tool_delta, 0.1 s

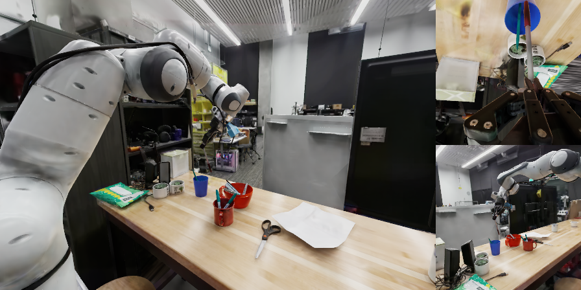R -78 176 872, -57 80 17, -29 0 -96, 7. Camera 447, 0 19 98, 100 1 0

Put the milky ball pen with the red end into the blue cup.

R456512519502497504493
